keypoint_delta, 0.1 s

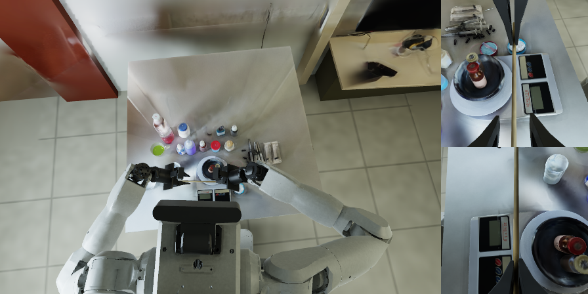R -2 1286 263, -67 74 -2, 2 5 100, 5. L -131 1260 264, 79 62 -1, -3 1 -100, 28. Camera 1426, 0 95 31, 100 0 0

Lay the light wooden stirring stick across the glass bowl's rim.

R495498499500500503499499493 L506500501501500506500501497
